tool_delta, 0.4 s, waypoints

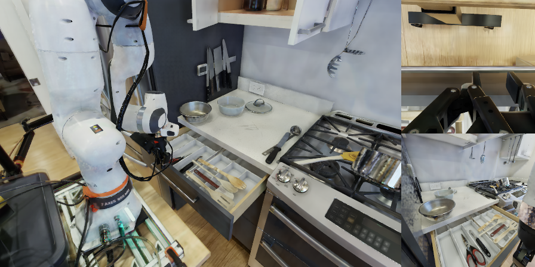R -202 639 662, -6 99 -11, -69 4 72, 37. Camera 637, -1 58 82, 100 2 0

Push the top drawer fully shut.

R523481532498494499501
